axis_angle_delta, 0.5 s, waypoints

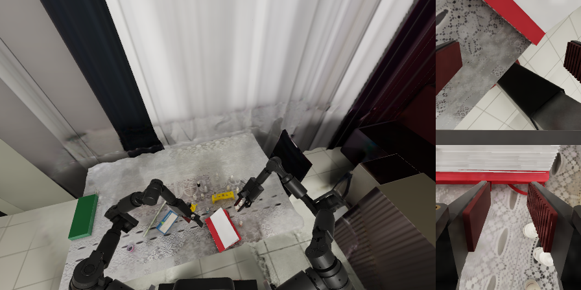R 428 -162 133, -24 49 -84, 90 43 0, 34. L 317 87 193, -18 -41 -89, -43 -78 45, 86. Camera -74 -48 1244, 68 0 -73, -4 -100 -3

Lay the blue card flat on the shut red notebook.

right position: 0.3 -0.3 0.9; rotation: -0.49 -0.26 -0.84 0.5; gripper: 3.6
left position: 1.4 1.5 -0.4; rotation: 0.75 -0.66 -0.05 2.8
